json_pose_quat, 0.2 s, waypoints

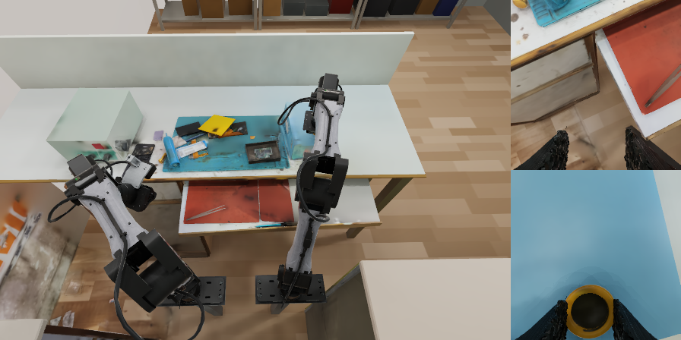R 487 -273 159, 37 -13 -92, -23 -97 5, 31. L 243 268 173, 45 -21 -87, -42 -91 0, 39. Camera -125 -43 877, 53 -1 -85, -2 -100 0
{"right": {"position": [0.487, -0.273, 0.159], "rotation": [0.048, 0.974, -0.107, 0.194], "gripper": 0.031}, "left": {"position": [0.243, 0.268, 0.173], "rotation": [0.056, 0.943, -0.208, 0.252], "gripper": 0.039}}

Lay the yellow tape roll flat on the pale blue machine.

{"right": {"position": [0.497, -0.263, 0.174], "rotation": [0.020, 0.970, -0.098, 0.221], "gripper": 0.021}, "left": {"rotation": [0.057, 0.944, -0.207, 0.252], "gripper": 0.040}}
